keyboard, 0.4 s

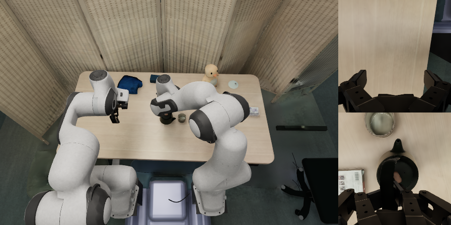R -34 1138 635, 0 100 0, -36 0 -93, 0. L -279 937 502, 0 100 1, 3 1 -100, 85. Camera 1245, -1 88 48, 100 1 0

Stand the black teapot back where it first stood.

R> d1 r1 s1 z28
